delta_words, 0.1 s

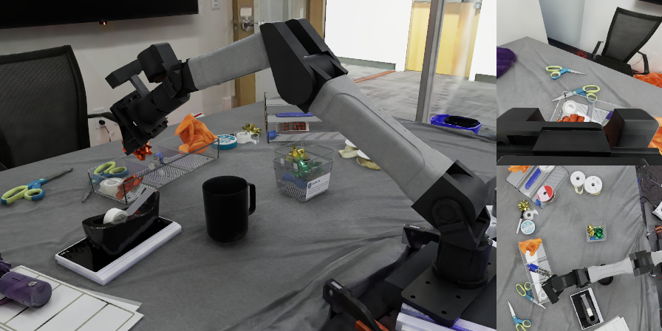R -258 329 902, -75 55 38, 37 -13 92, 42. Camera 440, -1 39 92, 100 2 0

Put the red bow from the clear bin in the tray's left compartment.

R left 38 down 33 away 9 tipaway 1 cw 2 tipleft 5
